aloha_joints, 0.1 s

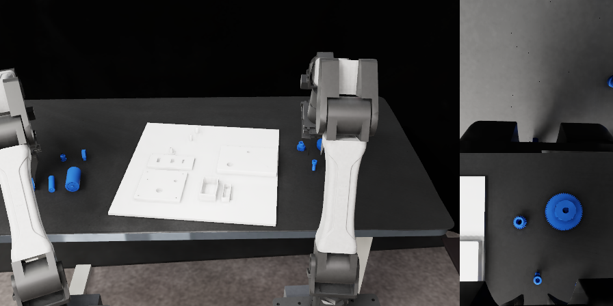R joints -7 113 89 -44 0 0, 418 -301 68, 37 -4 -93, -13 -99 0, 29. L joints 20 138 119 -71 0 0, 397 396 23, 0 0 -100, 35 -94 0, 10. Camera -542 -43 776, 81 -4 -59, -5 -100 0
[0.352, 2.413, 2.083, -1.247, 0.002, 0.000, 0.13, -0.124, 1.969, 1.550, -0.770, -0.007, 0.004, 0.39]

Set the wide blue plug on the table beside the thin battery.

[0.348, 2.417, 2.091, -1.251, 0.002, -0.002, 0.31, -0.125, 1.967, 1.548, -0.763, -0.008, 0.004, 0.39]
